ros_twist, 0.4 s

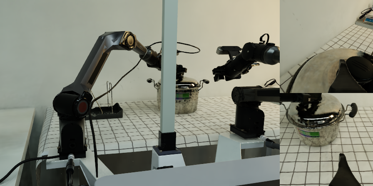R 174 -303 192, 86 -3 -51, -3 -100 0, 44. L 422 -222 189, 60 -74 -30, -78 -63 0, 36. Camera -736 299 326, 95 -26 -19, -27 -96 1

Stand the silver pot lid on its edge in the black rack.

right_twist: {linear: {x: 0.000, y: 0.000, z: 0.000}, angular: {x: 0.00, y: 0.00, z: 0.00}}
right_gripper: {position: 0.044}
left_twist: {linear: {x: -0.001, y: -0.003, z: 0.069}, angular: {x: 0.00, y: 0.01, z: 0.00}}
left_gripper: {position: 0.000}
